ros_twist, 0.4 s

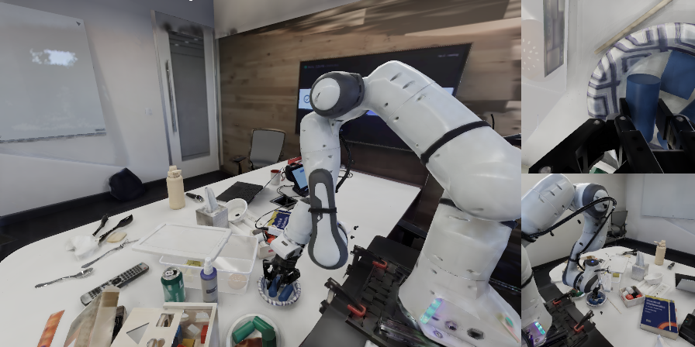R 400 97 34, 20 24 -95, -72 -62 -31, 29. Camera 78 553 654, 62 -71 -34, -75 -67 3

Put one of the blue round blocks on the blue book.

twist: {linear: {x: 0.058, y: -0.099, z: 0.082}, angular: {x: -0.08, y: 0.10, z: -0.14}}
gripper: {position: 0.000}
